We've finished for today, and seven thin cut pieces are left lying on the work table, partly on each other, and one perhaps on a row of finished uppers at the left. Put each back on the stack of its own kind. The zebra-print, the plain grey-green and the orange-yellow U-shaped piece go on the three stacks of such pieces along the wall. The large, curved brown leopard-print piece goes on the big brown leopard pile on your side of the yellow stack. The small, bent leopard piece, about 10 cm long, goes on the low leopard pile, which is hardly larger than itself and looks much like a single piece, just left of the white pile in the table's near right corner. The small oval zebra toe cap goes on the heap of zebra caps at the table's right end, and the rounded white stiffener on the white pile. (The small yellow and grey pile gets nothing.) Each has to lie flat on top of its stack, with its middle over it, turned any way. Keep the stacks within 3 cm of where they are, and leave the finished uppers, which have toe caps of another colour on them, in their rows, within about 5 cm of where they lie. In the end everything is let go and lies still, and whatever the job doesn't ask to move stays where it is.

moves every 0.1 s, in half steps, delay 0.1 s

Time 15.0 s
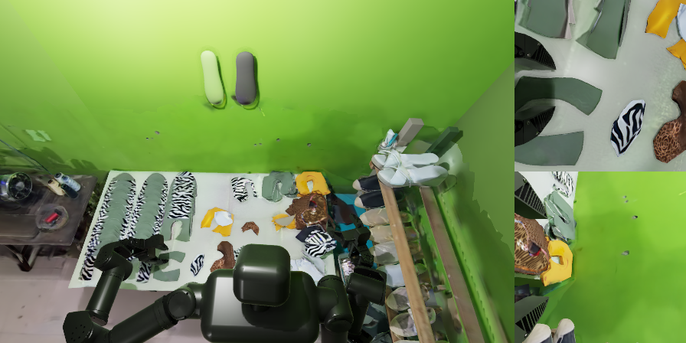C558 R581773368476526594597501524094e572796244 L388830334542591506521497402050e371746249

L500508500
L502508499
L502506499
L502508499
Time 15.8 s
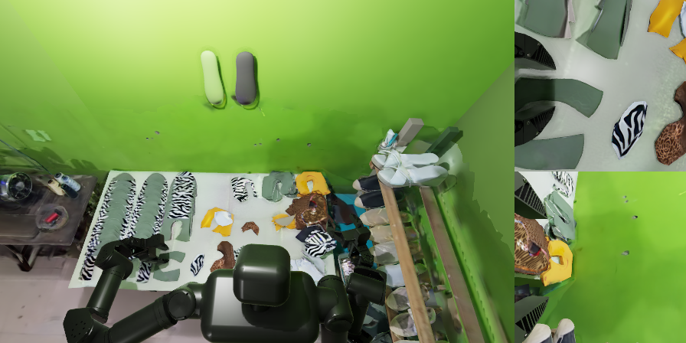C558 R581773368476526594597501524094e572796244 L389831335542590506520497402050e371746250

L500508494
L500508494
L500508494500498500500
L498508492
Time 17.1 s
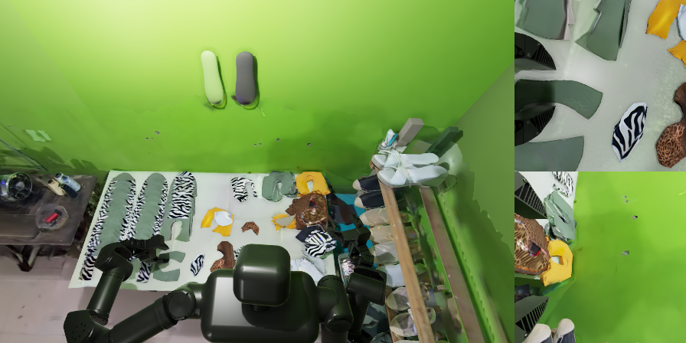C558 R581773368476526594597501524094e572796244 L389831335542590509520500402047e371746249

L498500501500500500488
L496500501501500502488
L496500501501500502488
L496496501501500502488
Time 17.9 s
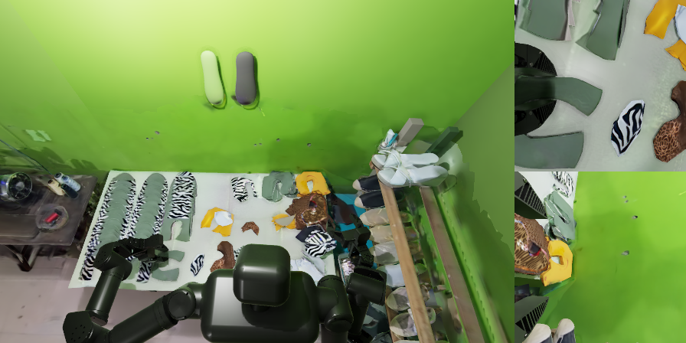C558 R581773368476526594597501524094e572796244 L388825335542591508520499402033e372746248

L501484504502500499494
L500498500500500500504
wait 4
L518490514500498500507
L536484526
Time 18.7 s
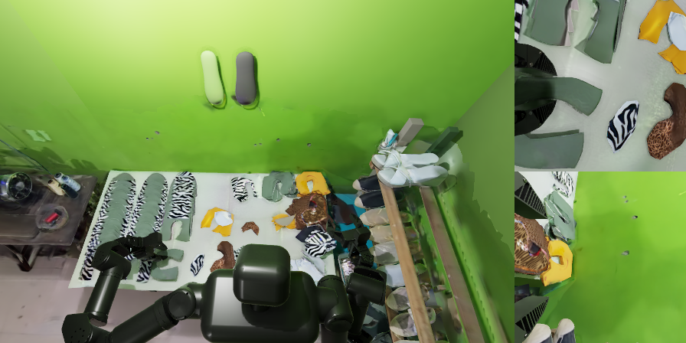C558 R581773368476526594597501524094e572796244 L389824335542591508522499402033e372745249

L570482552502492499500
L593486568501482498500
L613492575499480496500
L617494581498476499500
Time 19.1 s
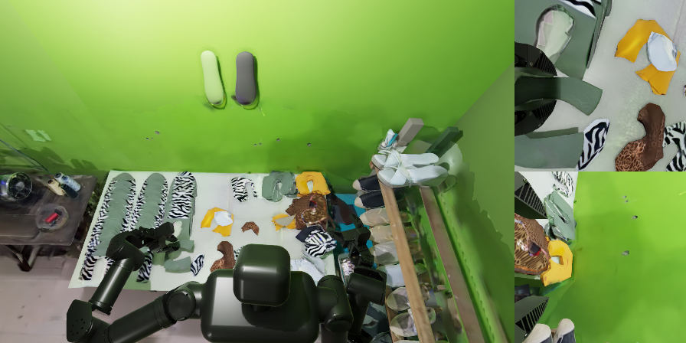C558 R581773368476526594597501524094e572796244 L406821349542590514534499406034e369744259

L619492582499474498500
L614492577499474498500
L566496545498486501500
L553496544499486502500
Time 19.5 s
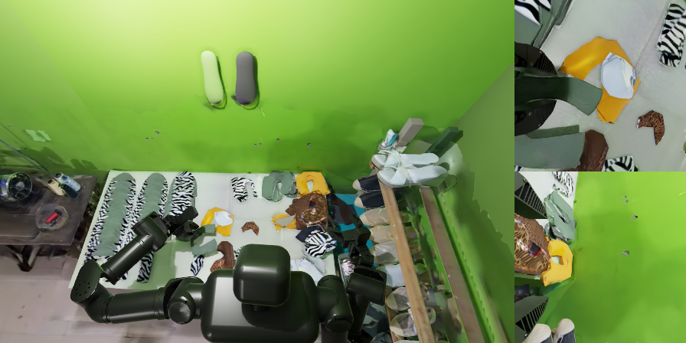C558 R581773368476526594597501524094e572796244 L427819363540589520549497413034e366736282

L543500536500482500500
L564496553500478500500
L593500570497468497500
L607498583498466499500
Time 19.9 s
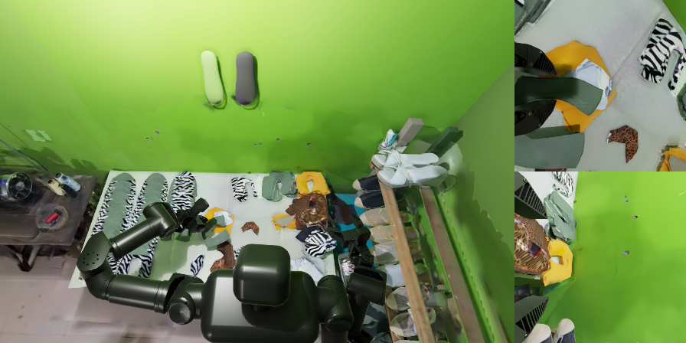C558 R581773368476526594597501524094e572796244 L442819374538588527565495424034e371724303

L609500583499464498500
L611500582499464498500
L613498582501466498500
L613498584501466498500
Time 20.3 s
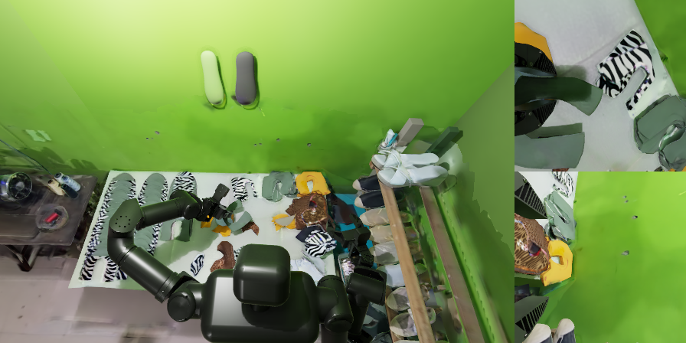C558 R581773368476526594597501524094e572796244 L464818392531588536583494445034e388718328

L613498582501466496500
L616496585501468496500
L613496584501470498500
L616496585503470497500
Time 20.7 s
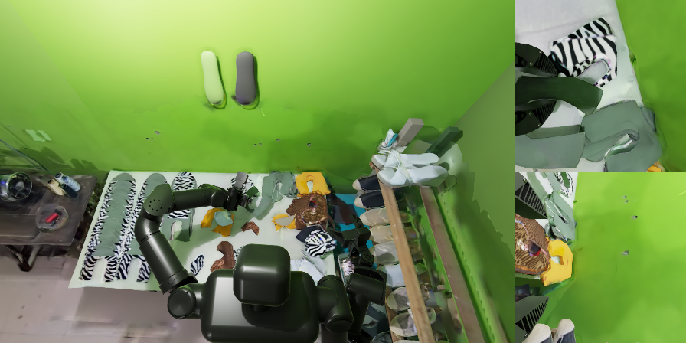C558 R581773368476526594597501524094e572796244 L487817408523587543594492467034e409722343

L606498579503474497500
L598502571501478498500
L576510560501482498500
L562516548501488498500
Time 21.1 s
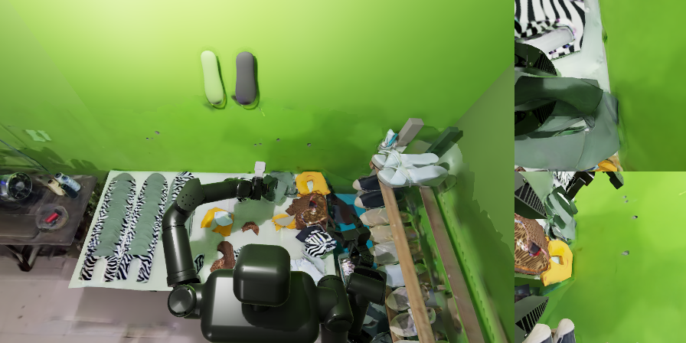C558 R581773368476526594597501524094e572796244 L507817423518586547598490482034e430728350

L533526531500492500500
L521530517e531540500
L506520507e510530499
L502508501
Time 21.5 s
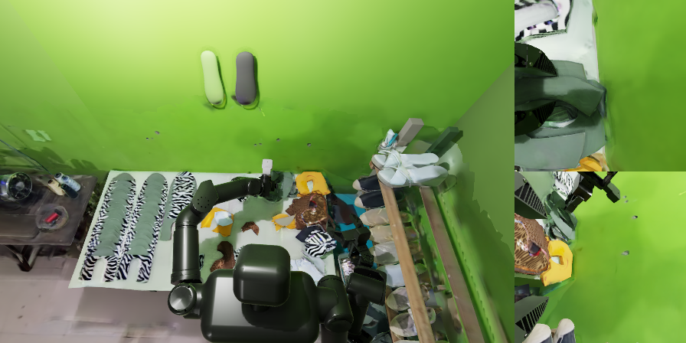C558 R581773368476526594597501524094e572796244 L512823427516586548598490485034e440733351

hold
hold
hold
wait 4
L500500500500500500514
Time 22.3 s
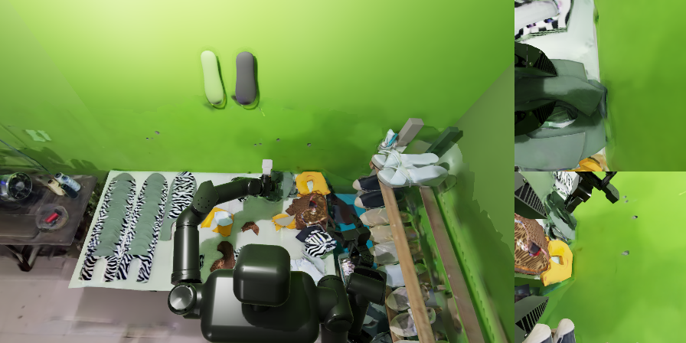C558 R581773368476526594597501524094e572796244 L512822427516586548598490485034e440734351

L500498500500500500513
L492482494502502499510
L484466488502506499500
L450464466506522500507
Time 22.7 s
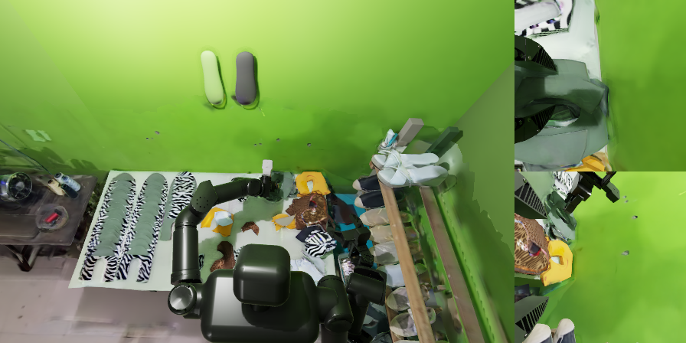C558 R581773368476526594597501524094e572796244 L511820425517586548598490483045e433733350

L421474444513540501506e364476478
L395500424515554500520e340484458
L396512414516564498518
L396518412516566498528
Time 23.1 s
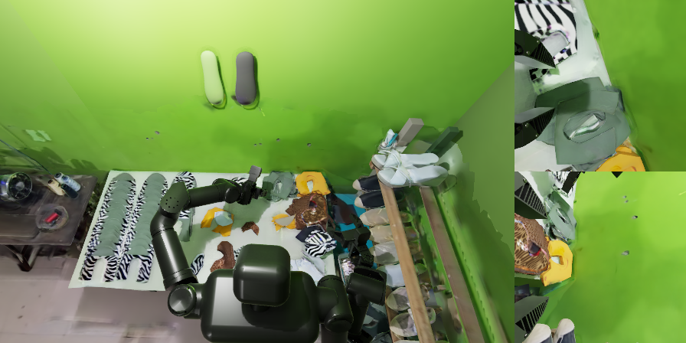C558 R581773368476526594597501524094e572796244 L494817413536580548584494446062e408728343

L396520414513564494520
L397518416513564493525
L392518419514564490517
L401522425510554489511
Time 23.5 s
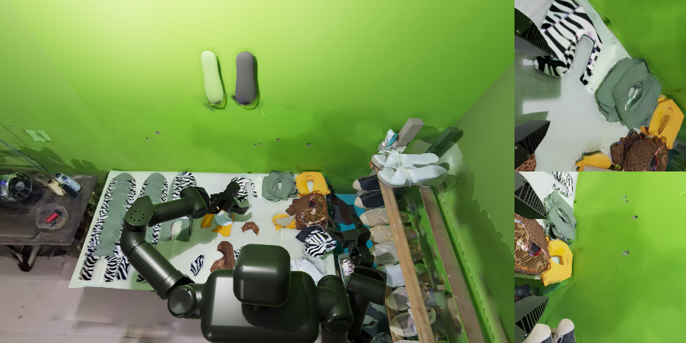C558 R581773368476526594597501524094e572796244 L474819396562572532547499412090e386728327

L407528430506544490505
L428534449504530491500
L440546462500518494500
L468542473499510498500
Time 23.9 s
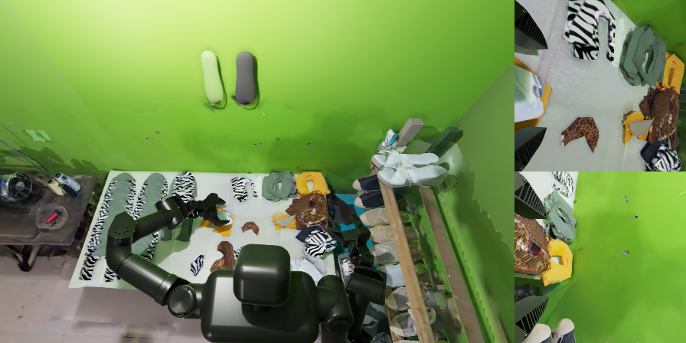C558 R581773368476526594597501524094e572796244 L459825385573566518523501403095e377732317

L480538487
L494520493
L497510495
hold
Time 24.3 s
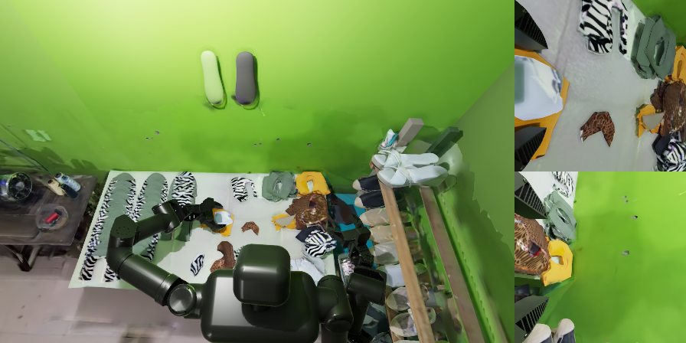C558 R581773368476526594597501524094e572796244 L457830384572567517522501403095e377735317

hold
L501504498496500499500
L501508498491500498500
L501510498
L500510500
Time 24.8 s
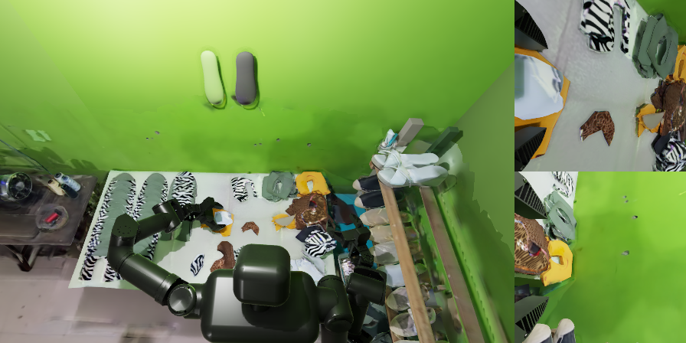C558 R581773368476526594597501524094e572796244 L457831383573567515522497403095e378735317

L502508499
L502504499
L502504499
L501506502
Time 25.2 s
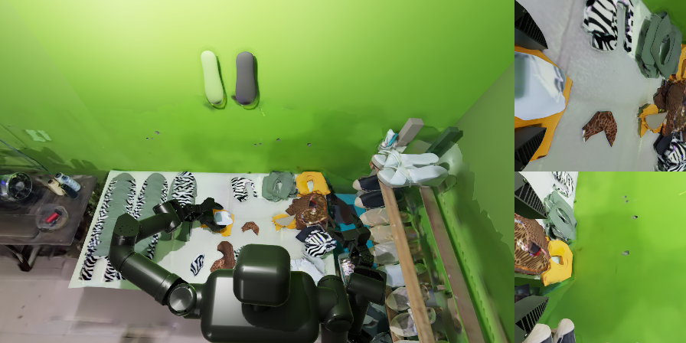C558 R581773368476526594597501524094e572796244 L457832383573567515522497403095e378736318

L500508500
L500504500
L502502499502500499500
hold
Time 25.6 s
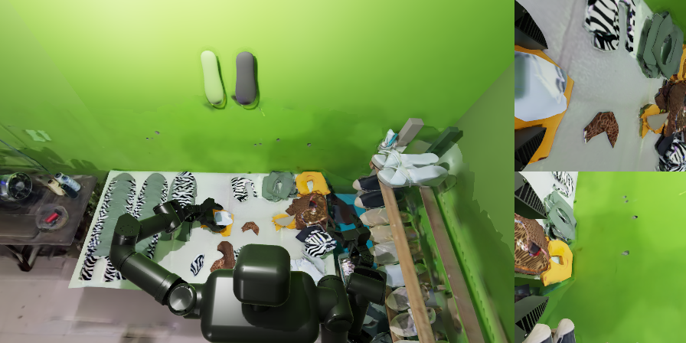C558 R581773368476526594597501524094e572796244 L457833383573567515522498403095e378736318

L502502499502500499500
L500502500502500501500
hold
L499502498504500501500
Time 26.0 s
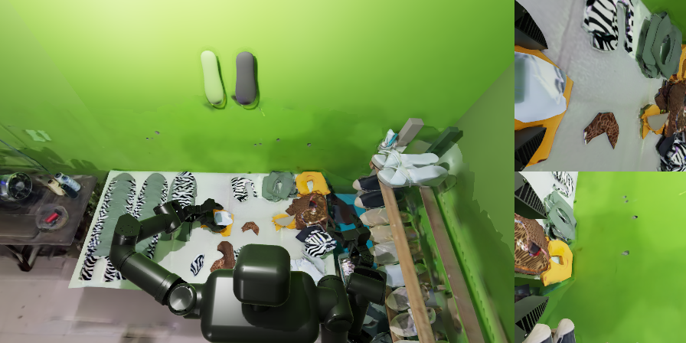C558 R581773368476526594597501524094e572796244 L457833383573567516522499403095e378736318

hold
L498504501
L498504501504500501500
L500504500
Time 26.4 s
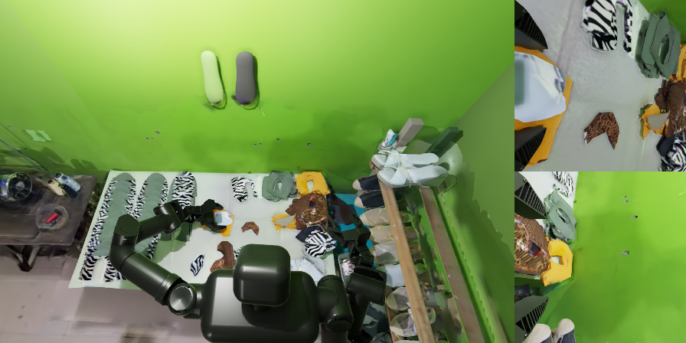C558 R581773368476526594597501524094e572796244 L457833384573566517522501402095e378736318

L500500500500500500500
hold
hold
hold
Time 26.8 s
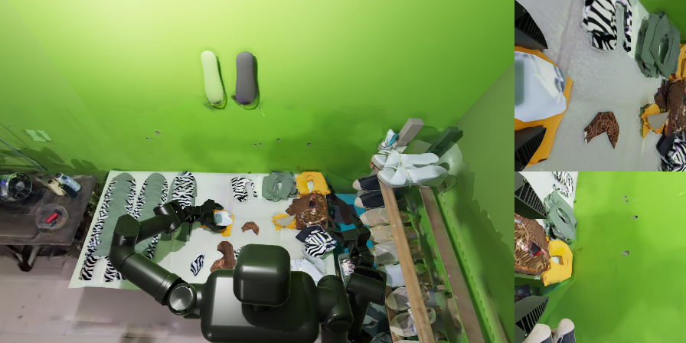C558 R581773368476526594597501524094e572796244 L457833383573566517522501402095e378736318

L496498501502500499494
L489496499500500500494
L489496499500500500494
L494498502500500500488
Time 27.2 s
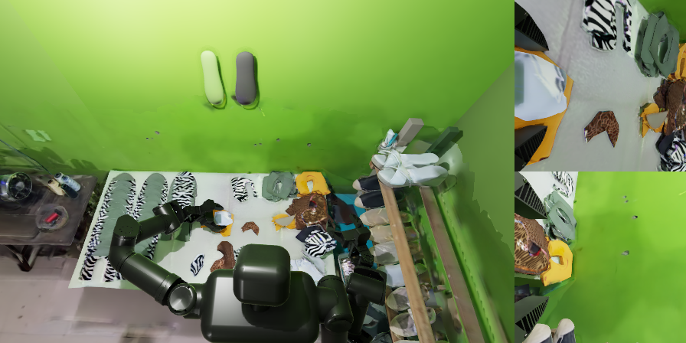C558 R581773368476526594597501524094e572796244 L457833383573566517522501402090e378736318

L496498501501500502488
L497500503501498502488
L497494503502498501488
L496490501500498500488
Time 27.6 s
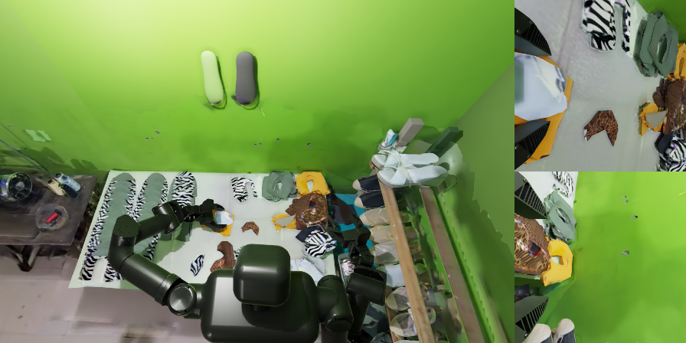C558 R581773368476526594597501524094e572796244 L457832383573566517522501402083e377735317

L496468501500500500494
L500450500502500499494
L501462504502500499494
L502484501502500499504
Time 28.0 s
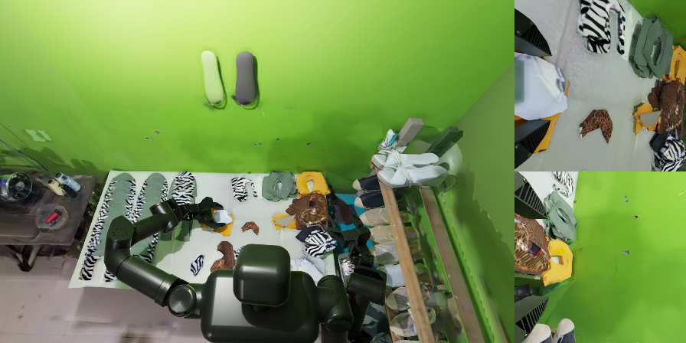C558 R581773368476526594597501524094e572796244 L456825383573567517522501402082e376733314

L501496502
hold
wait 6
L518492489500500500508
L536486478
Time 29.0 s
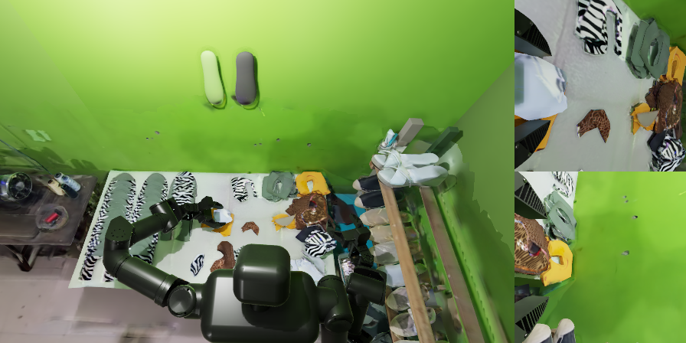C558 R581773368476526594597501524094e572796244 L457825383572567518523501403082e375732314

L571486454500506500500
L594490440500508500500
L614492424498512499500
L620494421498514499500
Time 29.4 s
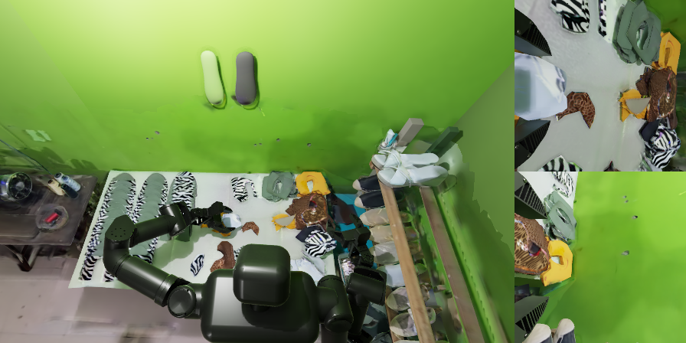C558 R581773368476526594597501524094e572796244 L474822373573567515519502402083e377731317

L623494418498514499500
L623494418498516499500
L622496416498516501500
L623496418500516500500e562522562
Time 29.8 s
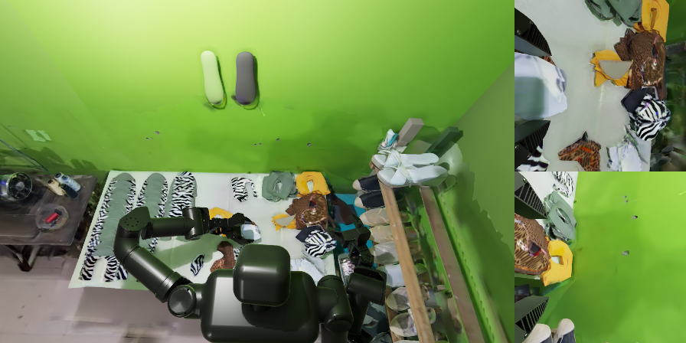C558 R581773368476526594597501524094e572796244 L498822358574567509510502401082e386732328

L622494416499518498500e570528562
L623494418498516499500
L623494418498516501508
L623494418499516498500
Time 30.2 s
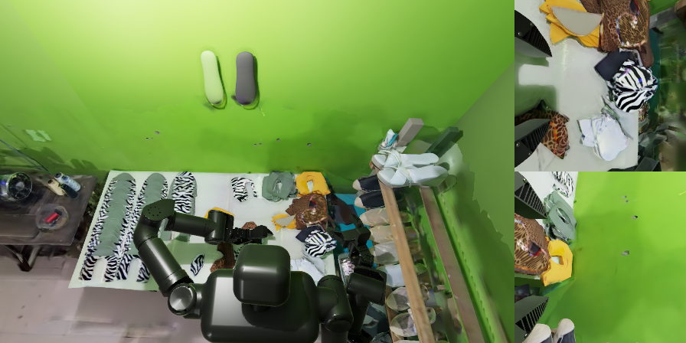C558 R581773368476526594597501524094e572796244 L522821342574567501500501400080e403736340

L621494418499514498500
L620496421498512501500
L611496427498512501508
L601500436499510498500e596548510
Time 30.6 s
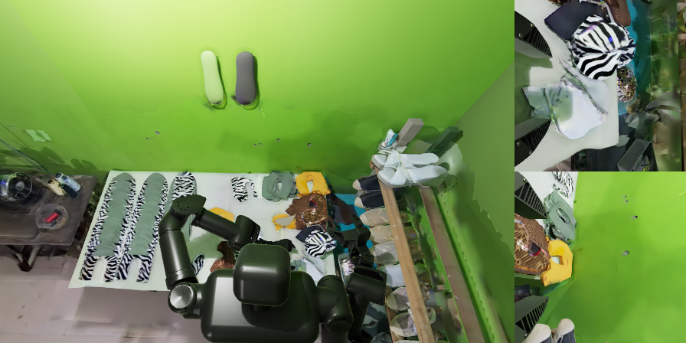C558 R581773368476526594597501524094e572796244 L546820326574567494491501400079e424741348

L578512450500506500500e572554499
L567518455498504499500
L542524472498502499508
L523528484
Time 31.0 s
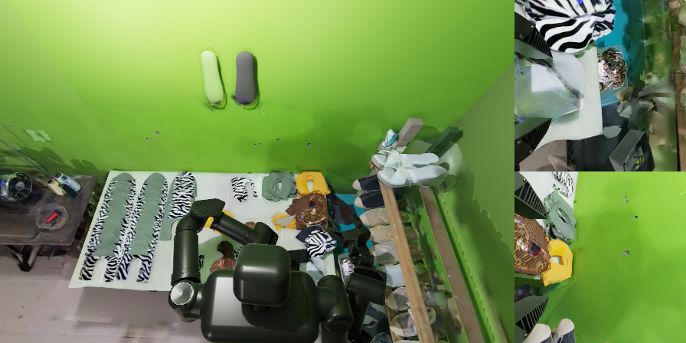C558 R581773368476526594597501524094e572796244 L559823318574566491487501401077e437749349

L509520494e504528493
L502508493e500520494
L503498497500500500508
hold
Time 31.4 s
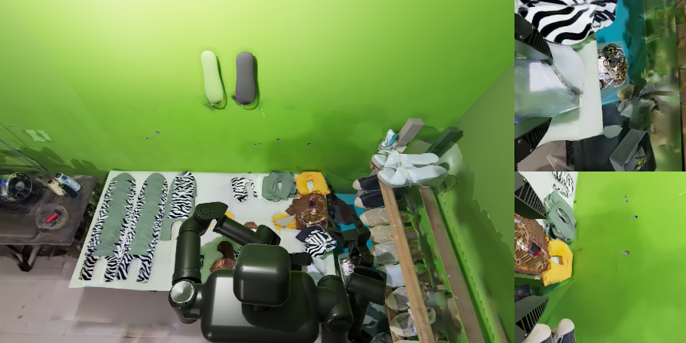C558 R581773368476526594597501524094e572796244 L560826317574567492488501401076e439752348

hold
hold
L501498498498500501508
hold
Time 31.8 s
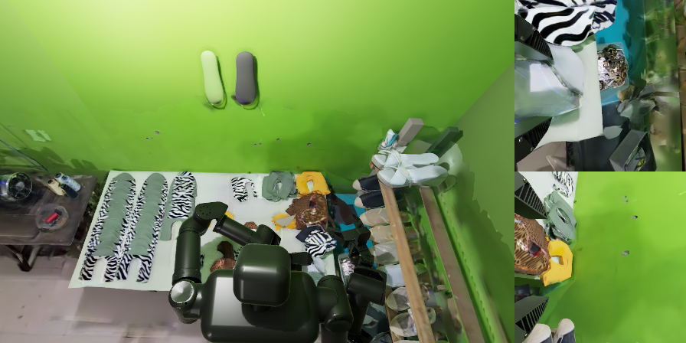C558 R581773368476526594597501524094e572796244 L560825317574567492488501401075e439752348

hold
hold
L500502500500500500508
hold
